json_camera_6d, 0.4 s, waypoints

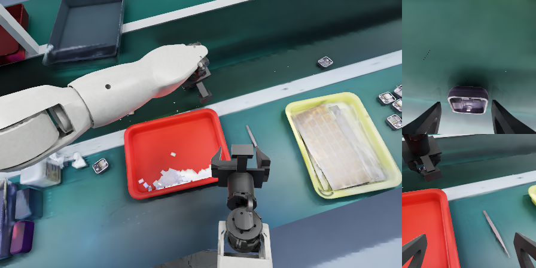R 97 44 581, 8 -67 74, 99 0 -10, 89. L -35 -197 822, -9 4 100, -88 46 -10, 51. Camera 677, -7 -43 -90
{"right": {"position": [0.097, 0.044, 0.581], "rotation": [-0.068, -0.744, -0.665, 0.995, 0.003, -0.105], "gripper": 0.089}, "left": {"position": [-0.035, -0.197, 0.822], "rotation": [0.466, 0.885, 0.007, -0.880, 0.465, -0.097], "gripper": 0.051}}

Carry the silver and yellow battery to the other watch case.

{"right": {"position": [0.097, 0.044, 0.580], "rotation": [-0.067, -0.744, -0.665, 0.995, 0.003, -0.104], "gripper": 0.089}, "left": {"position": [-0.099, -0.194, 0.743], "rotation": [0.722, 0.680, -0.125, -0.689, 0.693, -0.213], "gripper": 0.048}}
